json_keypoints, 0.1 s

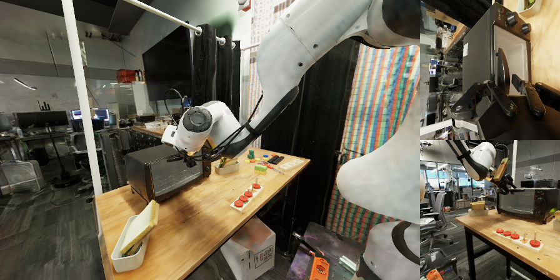R 634 128 197, 77 -34 -54, -59 -4 -81, 39. Camera 91 458 421, 72 -65 -24, -68 -73 -4
{"arm": {"points": [541.7, 168.6, 262.0, 651.5, 129.4, 220.7, 616.7, 127.0, 172.9]}}

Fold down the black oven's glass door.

{"arm": {"points": [543.9, 170.3, 261.8, 654.1, 132.2, 220.7, 619.3, 130.0, 172.4]}}
